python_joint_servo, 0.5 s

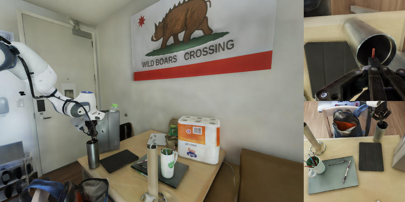R joints -11 16 32 -123 2 149 19, 573 237 217, 14 23 -96, 4 97 23, 2. Camera 230 -623 568, 74 66 -11, 66 -75 -2
arm.servo_j([-0.189, 0.273, 0.550, -2.150, 0.029, 2.593, 0.326])
arm.gripper.move(0.002)

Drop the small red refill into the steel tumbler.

arm.servo_j([-0.160, 0.280, 0.547, -2.144, -0.003, 2.598, 0.375])
arm.gripper.move(0.000)
